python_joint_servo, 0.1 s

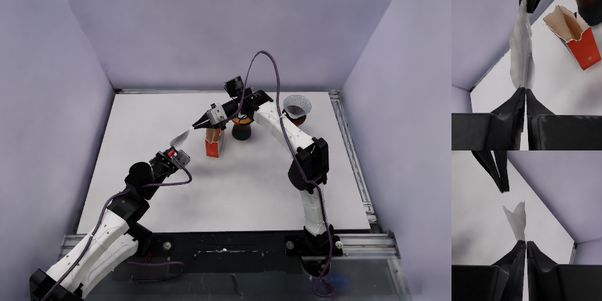R joints 34 122 120 -45 -70 -86, 343 108 269, -35 91 -24, 65 42 63, 1. L joints -31 37 26 2 -6 35, 272 187 230, 90 -42 -13, -41 -70 -59, 0. Camera -164 13 953, 51 -1 -86, -1 -100 0
right.servo_j([0.596, 2.137, 2.091, -0.777, -1.228, -1.495])
right.gripper.move(0.001)
left.servo_j([-0.540, 0.637, 0.461, 0.039, -0.099, 0.610])
left.gripper.move(0.000)

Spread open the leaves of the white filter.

left.servo_j([-0.518, 0.732, 0.484, 0.108, -0.088, 0.609])
